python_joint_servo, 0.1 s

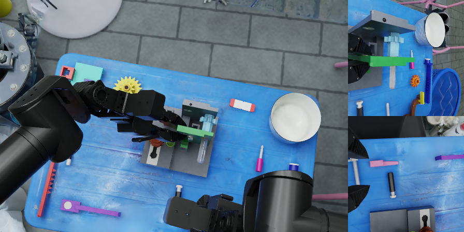R joints -23 -42 73 -133 -39 79 -8, 165 -54 90, 5 29 -95, 97 -23 -2, 42. L joints -27 30 -55 -79 0 5 -57, 347 -9 91, -16 -72 -67, -98 21 1, 8. Camera 172 0 1089, 21 0 -98, 1 -100 0
right.servo_j([-0.401, -0.733, 1.274, -2.322, -0.678, 1.374, -0.138])
right.gripper.move(0.042)
left.servo_j([-0.472, 0.517, -0.967, -1.387, -0.005, 0.084, -1.002])
left.gripper.move(0.008)

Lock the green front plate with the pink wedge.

right.servo_j([-0.490, -0.648, 1.453, -2.236, -0.597, 1.370, -0.109])
left.gripper.move(0.000)
